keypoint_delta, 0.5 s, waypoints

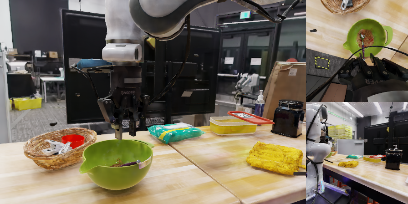R -62 163 478, 1 100 -1, 74 0 67, 36. Camera 318, 1 17 99, 100 -3 0

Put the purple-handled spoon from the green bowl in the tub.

R501587501503500502493500500
